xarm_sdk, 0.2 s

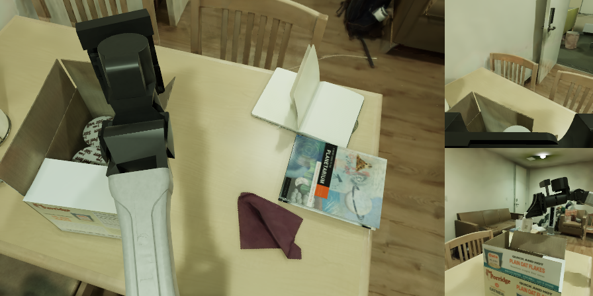R 507 271 370, 78 57 -25, 59 -81 -2, 41. Camera 145 0 814, 50 14 -85, 27 -96 0
arm.set_servo_cartesian([507.3, 271.0, 370.4, -175.2, -75.6, 31.3])
arm.set_gripper_position(466)

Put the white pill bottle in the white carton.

arm.set_servo_cartesian([493.1, 319.4, 373.7, -178.2, -77.7, 41.2])
arm.set_gripper_position(0)
